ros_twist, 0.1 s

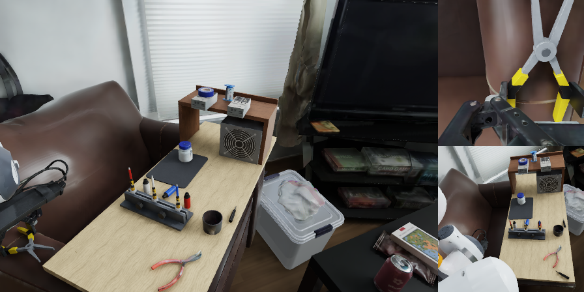R 252 207 193, 0 9 -100, -100 3 0, 70. Camera 45 -392 744, 81 29 -52, 36 -93 4

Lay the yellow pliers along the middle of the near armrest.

twist: {linear: {x: 0.003, y: 0.003, z: 0.004}, angular: {x: 0.00, y: 0.00, z: 0.00}}
gripper: {position: 0.069}
